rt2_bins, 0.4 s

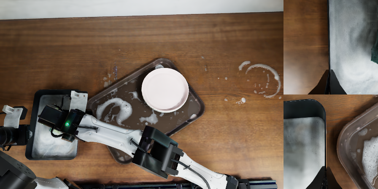R 285 245 42, 50 12 -86, -3 -99 -16, 3. L 213 427 41, 24 -18 -95, -2 -98 18, 3. Camera 32 21 894, 35 -1 -93, -3 -100 0

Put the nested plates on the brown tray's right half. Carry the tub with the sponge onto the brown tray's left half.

0 128 129 147 128 128 128 255 128 128 147 127 128 127 255
